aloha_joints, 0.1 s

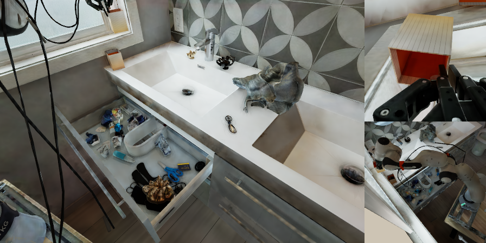R joints 15 46 8 -47 -2 119 -36, 810 301 242, 39 20 -90, -79 57 -22, 6. Camera 106 -475 434, 63 36 -69, 46 -89 -5
[0.268, 0.802, 0.145, -0.825, -0.041, 2.073, -0.630, 0.08]

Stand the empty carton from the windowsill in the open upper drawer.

[0.252, 0.817, 0.172, -0.794, -0.010, 2.060, -0.663, 0.08]
